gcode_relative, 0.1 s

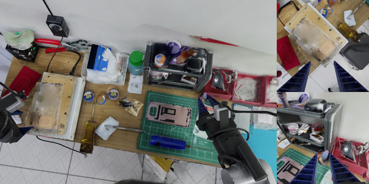R 416 -185 106, 85 39 -34, 42 -91 0, 29. L 256 369 172, 30 -30 -91, -71 -70 0, 57. Camera 168 9 961, 27 3 -96, 13 -99 0

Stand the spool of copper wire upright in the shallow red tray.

T1 G91 G1 X-0.7 Y-6.3 Z-1.1 A-0.2 B0.1 C-0.7 S22.4
T2 G91 G1 X0.0 Y0.0 Z0.0 A0.0 B0.0 C0.0 S57.7
